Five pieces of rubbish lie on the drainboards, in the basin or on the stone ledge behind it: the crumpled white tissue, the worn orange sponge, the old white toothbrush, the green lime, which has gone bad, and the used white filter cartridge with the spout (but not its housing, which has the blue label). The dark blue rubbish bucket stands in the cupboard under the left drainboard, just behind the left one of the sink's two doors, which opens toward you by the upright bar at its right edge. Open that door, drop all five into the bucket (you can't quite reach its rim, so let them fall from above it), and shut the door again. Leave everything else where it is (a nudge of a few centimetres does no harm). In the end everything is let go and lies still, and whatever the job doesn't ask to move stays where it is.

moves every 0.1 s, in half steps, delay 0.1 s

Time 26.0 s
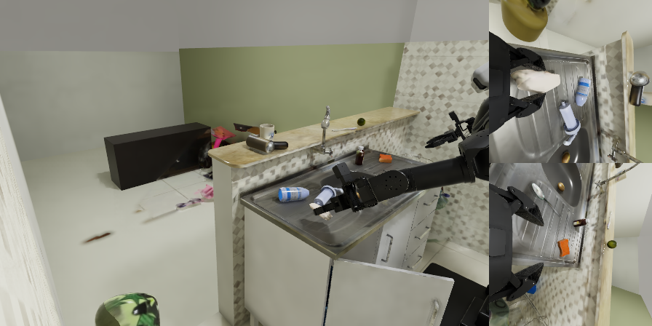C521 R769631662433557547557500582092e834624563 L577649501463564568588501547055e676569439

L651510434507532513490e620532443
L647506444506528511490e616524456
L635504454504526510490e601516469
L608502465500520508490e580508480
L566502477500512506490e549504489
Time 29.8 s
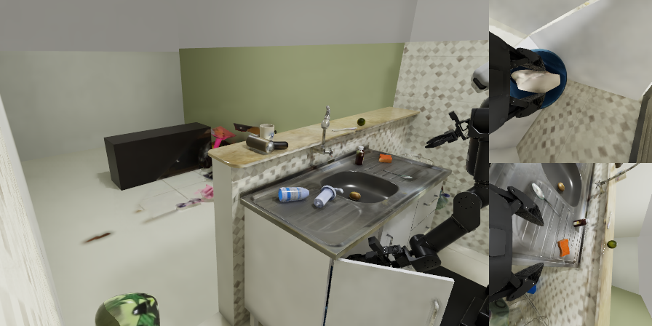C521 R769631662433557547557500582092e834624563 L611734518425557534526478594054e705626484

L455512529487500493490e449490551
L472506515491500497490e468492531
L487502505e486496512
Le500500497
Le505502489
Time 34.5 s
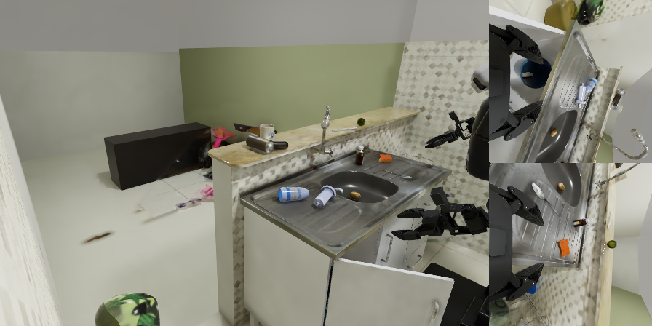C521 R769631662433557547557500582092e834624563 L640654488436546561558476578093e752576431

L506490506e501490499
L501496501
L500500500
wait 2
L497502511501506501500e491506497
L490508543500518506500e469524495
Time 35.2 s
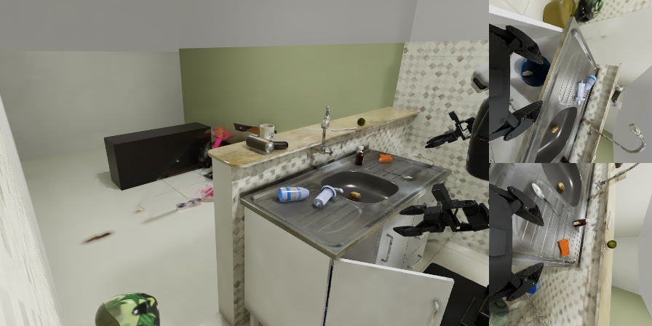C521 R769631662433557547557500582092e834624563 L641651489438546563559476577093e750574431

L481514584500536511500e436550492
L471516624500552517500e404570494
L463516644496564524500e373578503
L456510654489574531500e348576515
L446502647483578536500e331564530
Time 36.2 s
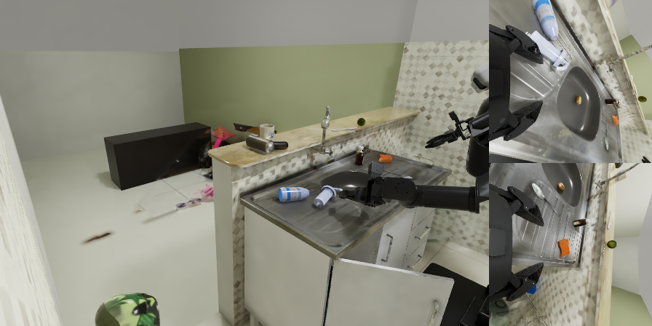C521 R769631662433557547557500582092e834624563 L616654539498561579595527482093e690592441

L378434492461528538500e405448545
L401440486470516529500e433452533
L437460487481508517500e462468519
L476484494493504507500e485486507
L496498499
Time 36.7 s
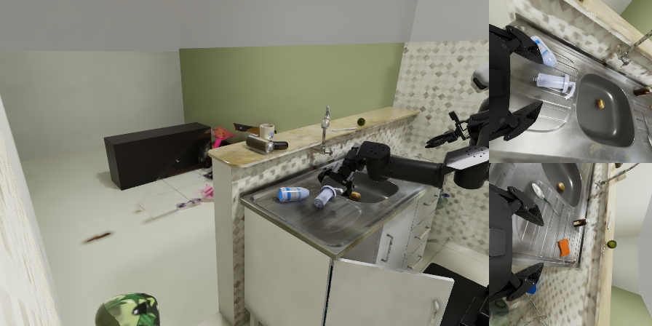C521 R769631662433557547557500582092e834624563 L593641537493579561581541457093e670583450

hold
hold
hold
L502510507
L500520514
L499524518
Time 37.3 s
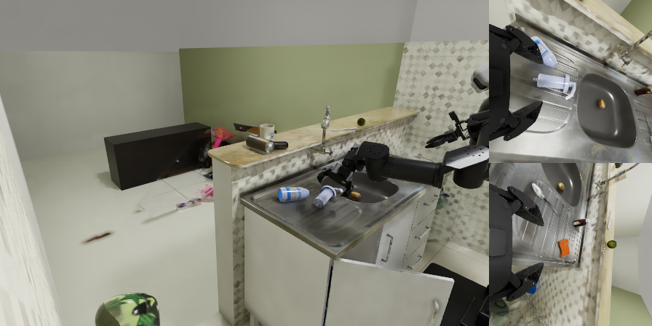C521 R769631662433557547557500582092e834624563 L593643538493579561580541457093e669582451

L499522518
L499522518
L499524518499502499500
L499516513
L498514514
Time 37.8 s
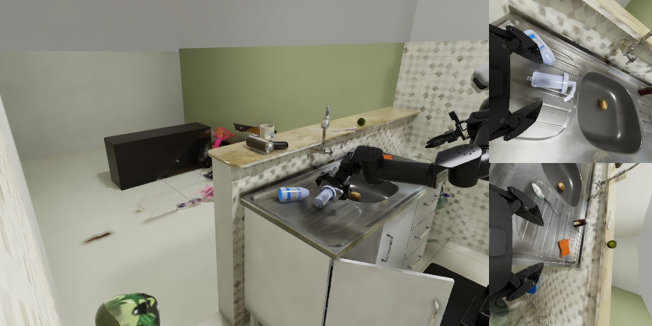C521 R769631662433557547557500582092e834624563 L593649542494579560580540456093e667583454

L498518517
L501522520500502500500
L501524520
L498524520
L498524520500502500500
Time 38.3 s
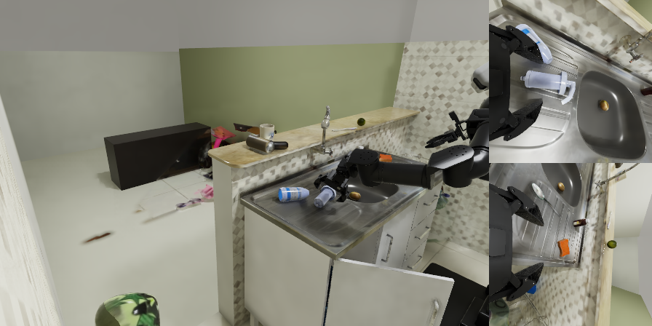C521 R769631662433557547557500582092e834624563 L593654546494579560580540455093e666585458

L498522520
L499520518
L500516514
L499514513
L497508509501502501460
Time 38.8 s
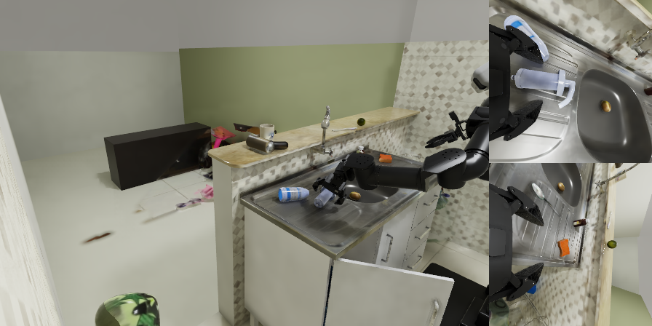C521 R769631662433557547557500582092e834624563 L592659550495580560580540455093e665588462

L499502504500502500460
L497500500499500501460
L499498501499500501460
L500498500500500500460
L500500497500500500460
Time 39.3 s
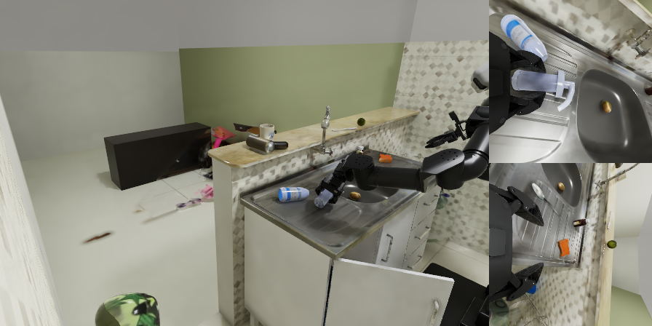C521 R769631662433557547557500582092e834624563 L592659551495579561579540454049e665589463

L500500497500500500460
L500500500500500500460
L500486500
L500470500
L499442501
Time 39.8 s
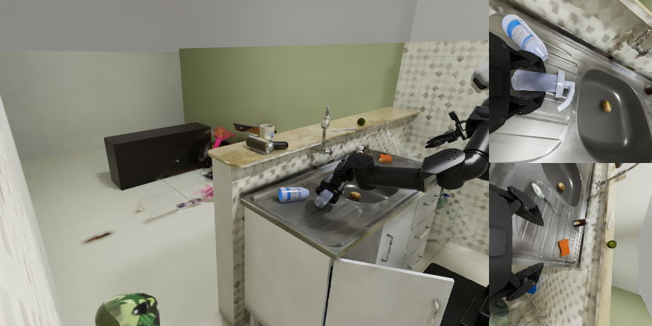C521 R769631662433557547557500582092e834624563 L592658550495580560579540454049e664588462

L499422504
L499412504
L497414503
L499448501
L499478501
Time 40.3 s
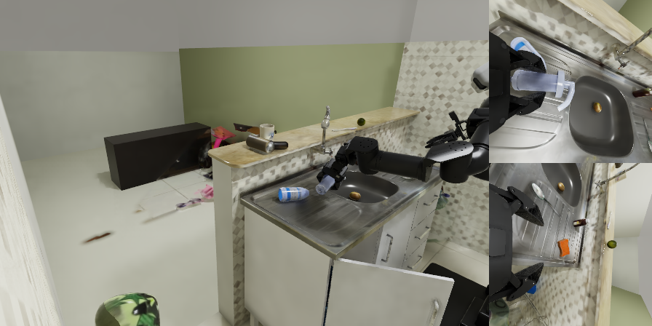C521 R769631662433557547557500582092e834624563 L592641550495580560579540454049e663581458

hold
hold
hold
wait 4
L513506501503502497490e504508498
L547520503510506487490e518526492
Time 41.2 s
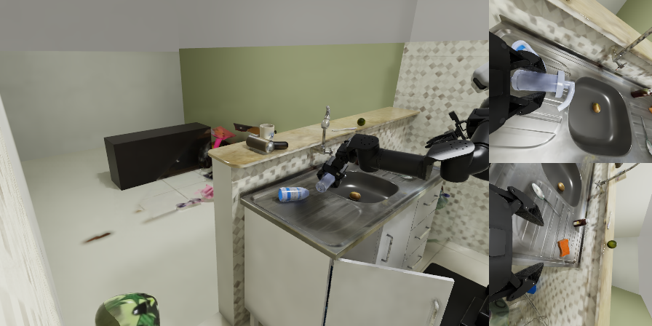C521 R769631662433557547557500582092e834624563 L592640551495579561579540454049e664581457

L589534499519512477490e539548482
L618538483529512470490e564566470
L628532453535510469490e589570458
L622522415537504472490e610564448
L607512378533496479490e629548440
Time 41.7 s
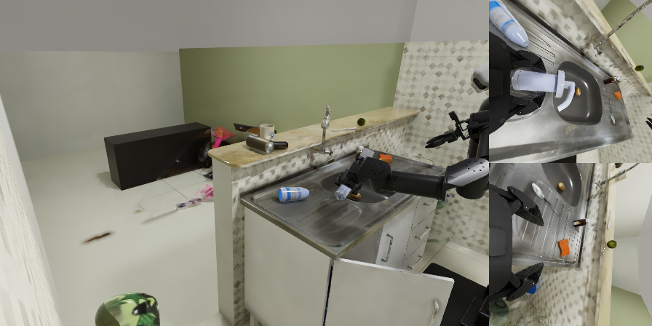C521 R769631662433557547557500582092e834624563 L618646546518562576582533454049e678593451

L592504348528488488490e638528438
L581492337520484497490e636508441
L567488343511482503490e622490450
L552486370506484506490e595482464
L533492416502490504490e559486479
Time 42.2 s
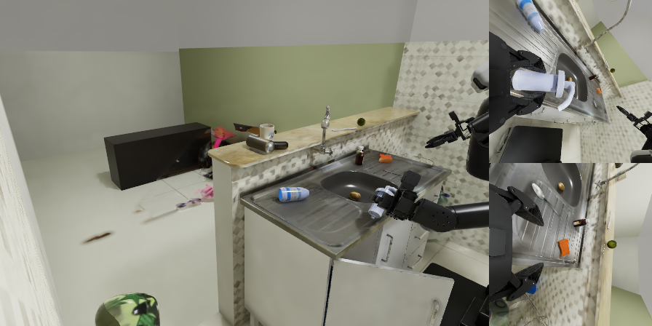C521 R769631662433557547557500582092e834624563 L640644510514545588588536468049e708598438

L512496464e524494492
L501498493
hold
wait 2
L508512497507490493490e514504500
L528544488525466477490e551512504
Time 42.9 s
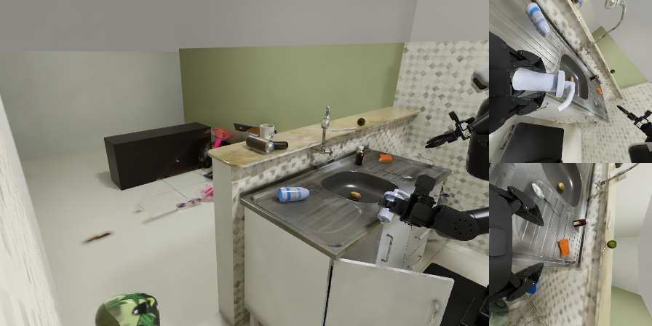C521 R769631662433557547557500582092e834624563 L643643503510544589589537472049e717597436

L554590463540436455490e595520513
L580634430544410442490e627520524
L601654403535400440490e632512532
L612648397524412446490e617502534
L590604428512442464490e574500526
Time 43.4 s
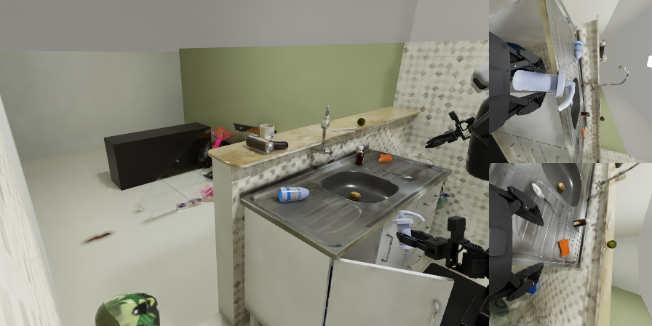C521 R769631662433557547557500582092e834624563 L656668487457519588590500544049e738600440

L546548472504476484490e533498512
L513510495
hold
hold
hold
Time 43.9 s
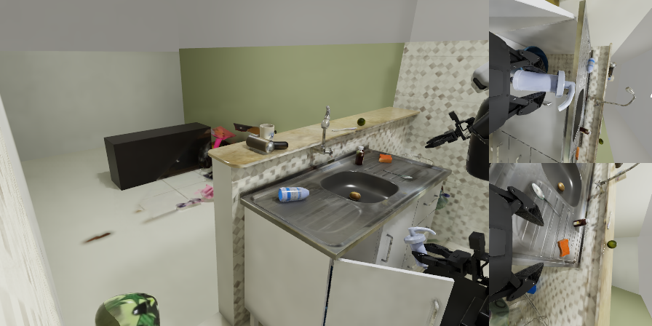C521 R769631662433557547557500582092e834624563 L665677481444522580580488559049e746601443

L494508506499500499490e496502502
L478532515500494494490e485518510
L453564530504484490490e471540525
L432592551507478484490e454562542
L417616570505476480490e441572557
L403628585502474477490e427574571
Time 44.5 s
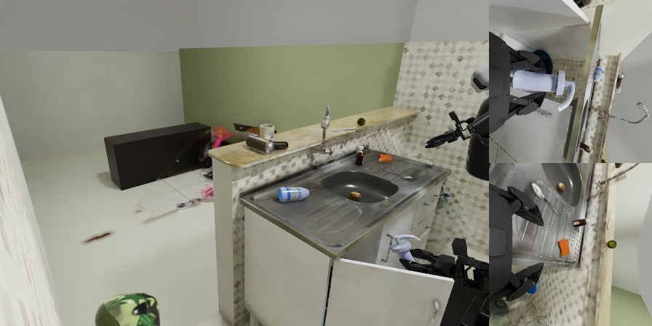C521 R769631662433557547557500582092e834624563 L654692486436526572570481569049e739608449

L395634599498474476490e416572583
L391628609494476475490e408564594
L390616610489478476490e402552600
L388596603487478479490e397538603
L392576593484480482490e398522602
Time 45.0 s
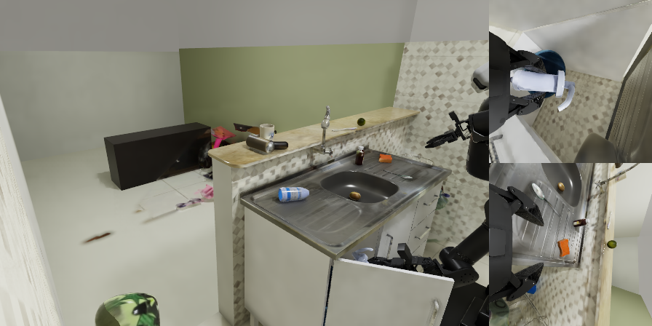C521 R769631662433557547557500582092e834624563 L628725508428545553546473585049e718623470

L399554580481484485490e406508596
L408534562480486489490e417498584
L421516546481488493490e431492570
L440506531486492495490e449490551
L464502518491496497490e471492528
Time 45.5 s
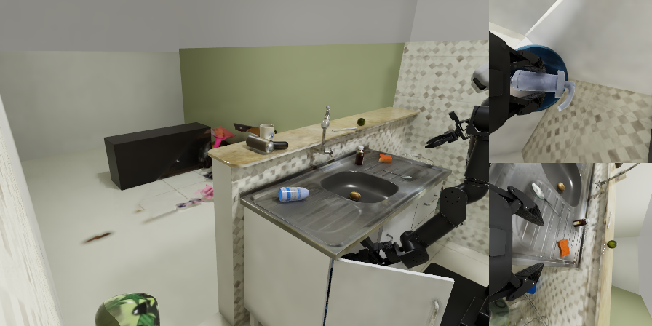C521 R769631662433557547557500582092e834624563 L606736522428560534530483594049e698625490

L485500507e488496510
Le500500497
Le504502490
Le504502490
Le504500490
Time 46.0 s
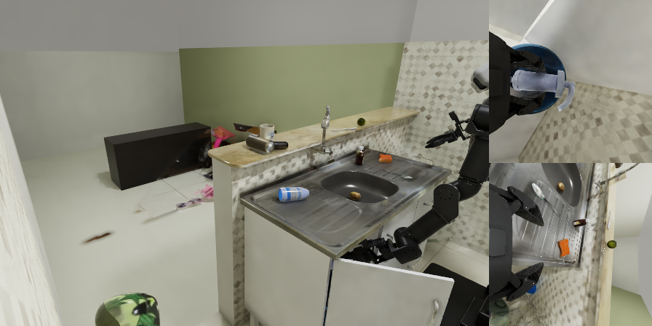C521 R769631662433557547557500582092e834624563 L603736523428562531529486595049e695624494

L501500501499500499540e505502491
L501500501499500499540e505502491
L500498500500500500540
L501502496500500500525
L500500500500500500511
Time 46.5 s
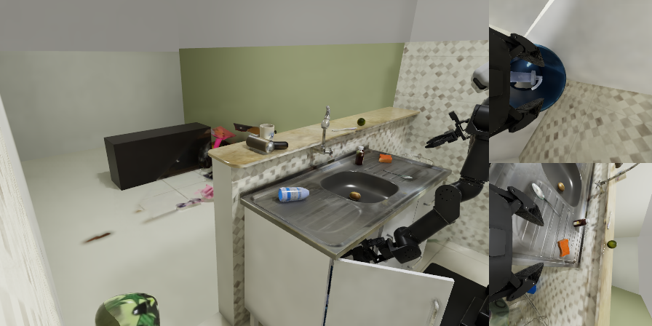C521 R769631662433557547557500582092e834624563 L603736524428562531529486595086e696624493

hold
hold
L503502497
hold
hold
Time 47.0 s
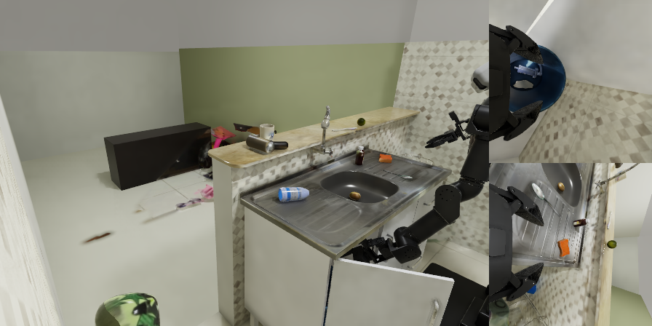C521 R769631662433557547557500582092e834624564 L603736524428562531529486595093e696624493

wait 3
R487498502500494500500e500502511
R452494507503480500500e497504541
R410490511507462496500e495504581
R381490509510446490500e492496616
R376494509512438481500e488484640
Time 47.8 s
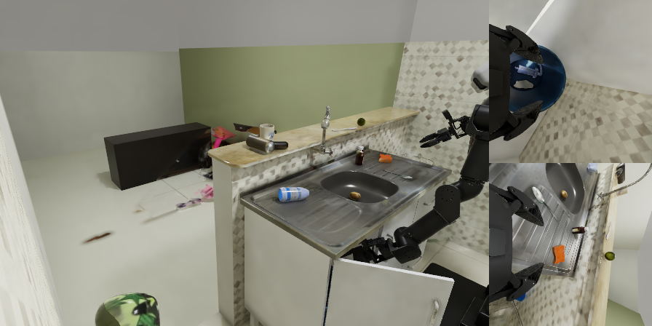C521 R757629663426558535540496591092e834624575 L603736524428562531529486595093e696624493

R397506513515436470500e488468652
R431516520514438459500e490448653
R475524535511448450500e491434643
R517524552511460447500e496426623
R543518560511472450500e501426598
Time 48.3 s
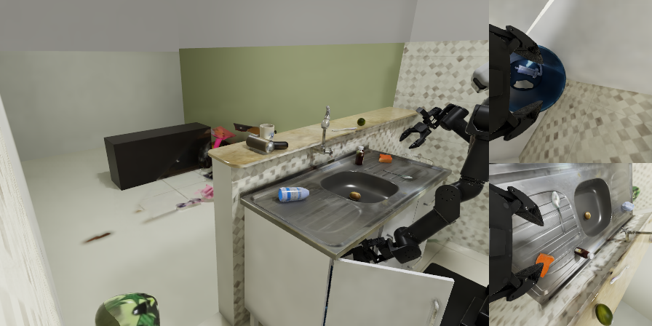C521 R741633667439579504486484598092e832614608 L603736524428562531529486595093e696624493

R552510555509484459500e505438571
R539504537504492473500e502460541
R517500517503498489500e500482517
R503500506
hold
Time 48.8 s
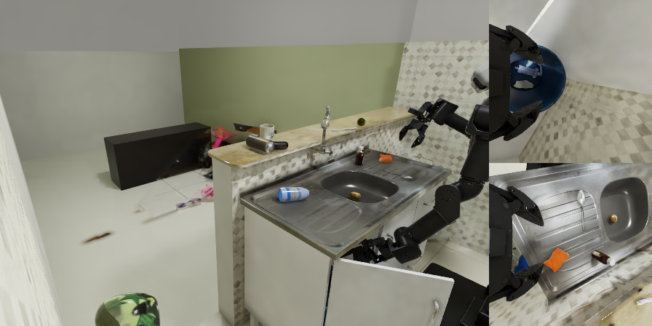C521 R749635676460591503471485595092e832603622 L603736524428562531529486595093e696624493

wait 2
R496504502499498499500e497498503
R483514500498490496500e486496509
R463530501500480492500e472494518
R445544497501470490500e457488525
R433552495501464487500e446482531
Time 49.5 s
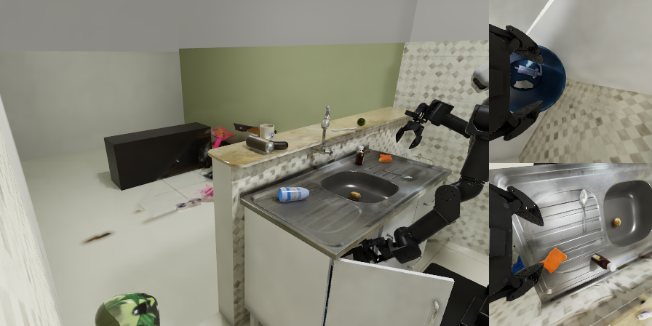C521 R744639676464593499461485591092e828601625 L603736524428562531529486595093e696624493

R432554499501458484500e436474536
R434554503504454482500e429464540
R444550510505456480500e429456540
R458542518508456480500e429450537
R474532530511458480500e434444534
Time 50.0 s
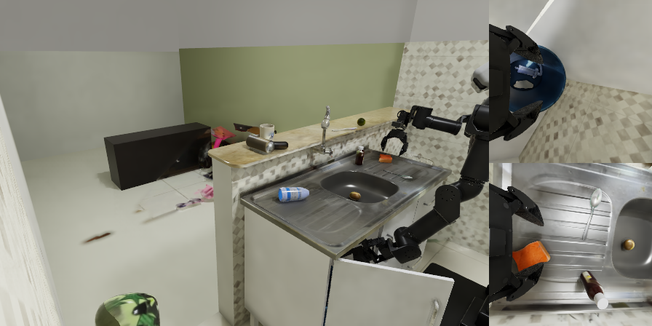C521 R729653677480598491427491568092e813594633 L603736524428562531529486595093e696624493

R491520541511464480500e439440530
R506506552512470481500e445440525
R514492558512476484500e455442521
R517484555510482487500e464450515
R517482546510488490500e471460511
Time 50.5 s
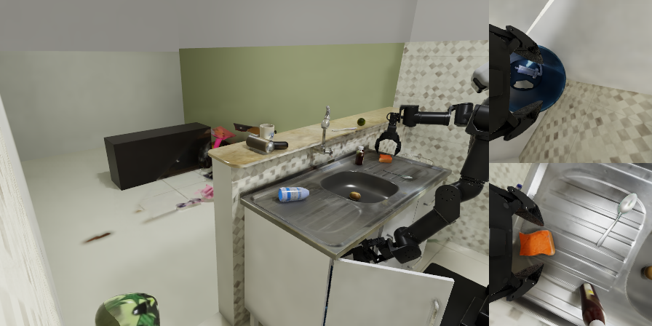C521 R729656687497600497410499544092e800581640 L603736524428562531529486595093e696624493

R511488529506494494500e483476506
R503494511e492490503
hold
hold
hold
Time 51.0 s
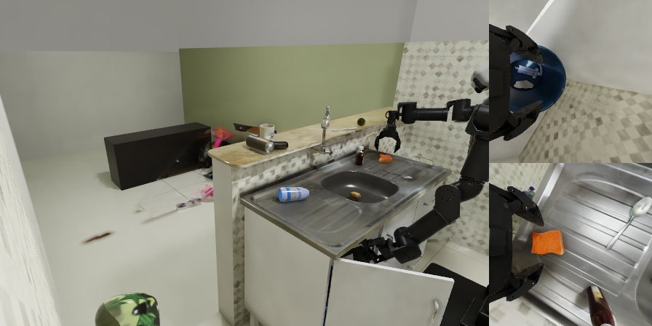C521 R731654693501600500408501540092e797576641 L603736524428562531529486595093e696624493

hold
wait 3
R507530501
R513560501
R517556500
R511534497
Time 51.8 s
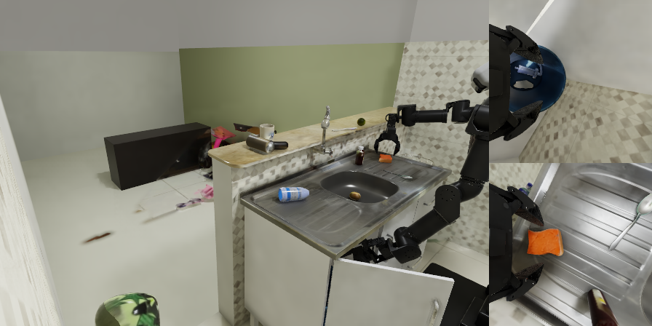C521 R732660693500600500408500540092e796577640 L603736524428562531529486595093e696624493

R503520500
R503514500500500500460
R503508500501500499460
R503502500501500499460
R501502499499500499460
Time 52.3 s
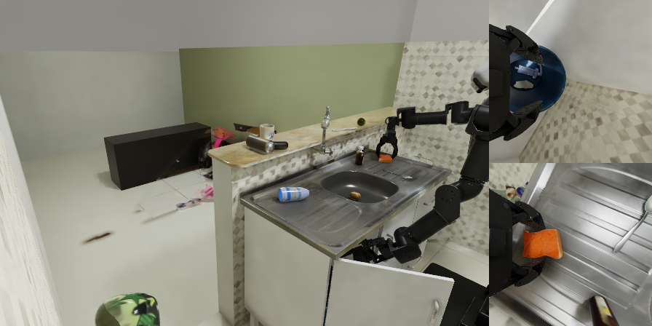C521 R732664693500600500408500540068e795579640 L603736524428562531529486595093e696624493

R504504498499500499460
R503502500500500500460
R503502500500500500460
R503480500
R503458500
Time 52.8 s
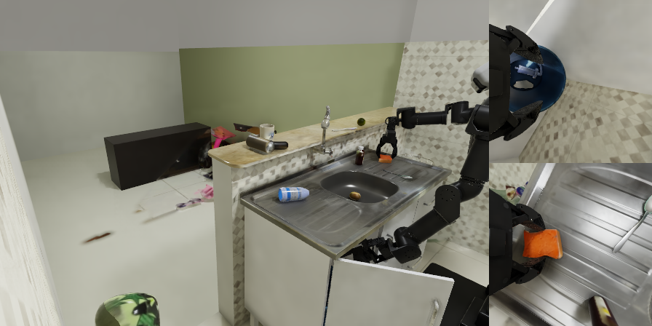C521 R732664692501600500408501540066e796578640 L603736524428562531529486595093e696624493

R497416503
R494386503
R490418504
R493468504
hold
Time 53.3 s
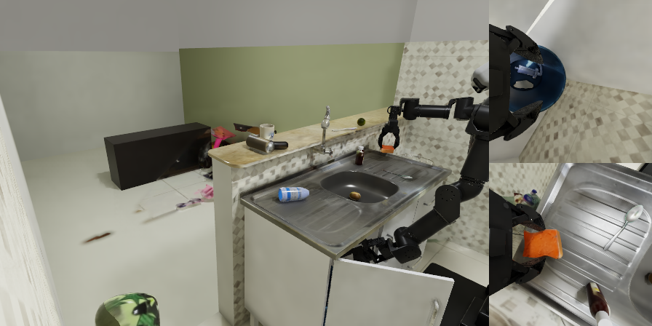C521 R732647693501600500408501540066e800574642 L603736524428562531529486595093e696624493

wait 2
R486498489501492501490e494498500
R447494458506468503490e484496499
R397490411510438504490e469492498
R362488355514412505490e453488494
R363494304514392505490e449486493
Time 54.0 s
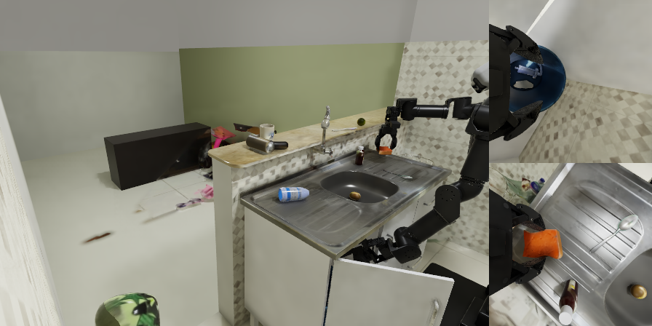C521 R719646680498600504401498511066e797573642 L603736524428562531529486595093e696624493

R392504262511378503490e445482492
R441514240507374498490e442478489
R495522241501378493490e446476487
R545528270500388489490e449478487
R575528317500404486490e457480487
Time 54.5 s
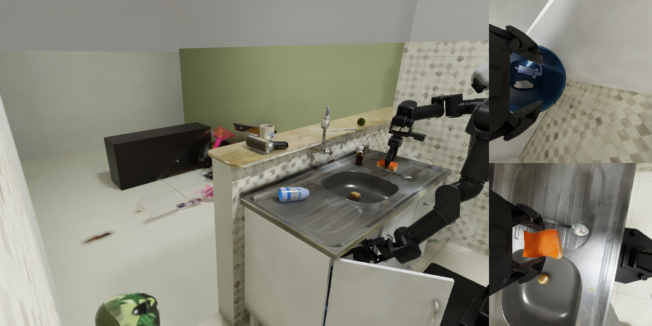C521 R704649620493600503442499419065e784568640 L603736524428562531529486595093e696624493

R580522369500426486490e467482488
R555512428498456490490e479488493
R522504474500482497490e491494497
R501500496
hold
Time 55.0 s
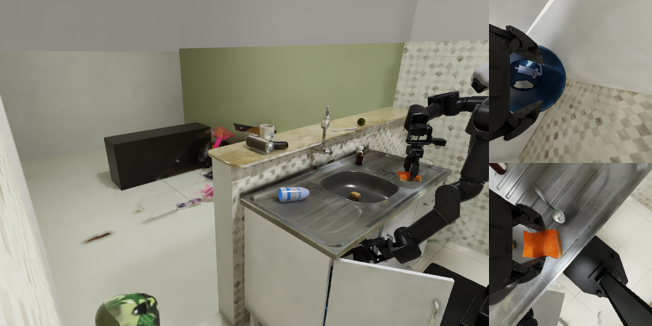C521 R717653597500600501483501401065e778566638 L603736524428562531529486595093e696624493

hold
hold
R497520500
R497544500
R503548497
R504540496
